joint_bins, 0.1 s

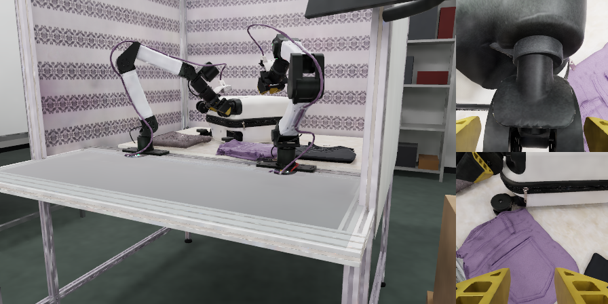R joints 31 38 55 -57 -11 -14, 165 -168 253, 54 55 -64, 74 -67 6, 31. L joints -42 71 50 -25 -6 -6, 261 73 157, 56 -40 -72, -58 -81 -1, 74. Camera -1213 -687 312, 88 44 -20, 45 -89 0

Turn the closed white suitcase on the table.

128 128 128 128 128 128 82 128 128 128 128 128 128 93
